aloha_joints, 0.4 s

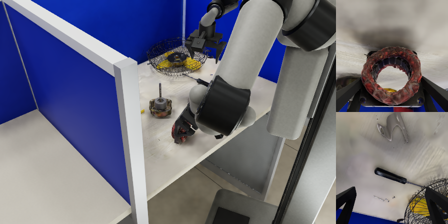R joints -55 72 -75 -141 -7 57 -58, 307 -170 172, 0 0 -100, 100 4 0, 89. L joints -32 62 -89 -131 -104 0 -61, 283 89 51, 50 -2 -86, 2 100 -1, 70. Camera 0 807 715, 33 -71 -62, -91 -42 0
[-0.558, 1.082, -1.547, -2.279, -1.822, 0.008, -1.061, 0.78, -0.957, 1.256, -1.316, -2.456, -0.118, 1.002, -1.009, 0.99]

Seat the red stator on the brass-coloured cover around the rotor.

[-0.591, 1.084, -1.480, -2.357, -1.592, 0.005, -1.195, 0.32, -0.955, 1.254, -1.321, -2.460, -0.120, 1.009, -1.004, 0.99]
